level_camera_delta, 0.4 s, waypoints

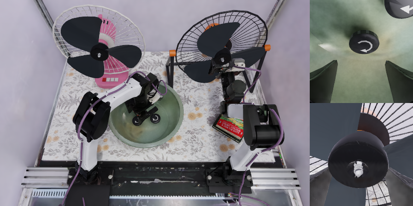R 305 717 648, -6 -29 96, 100 1 6, 84. L -98 891 446, -2 100 -2, 64 0 -77, 79. Camera 966, -1 86 51, 100 1 0

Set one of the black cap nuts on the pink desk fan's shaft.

R500500500500500500459 L501532498502500499499
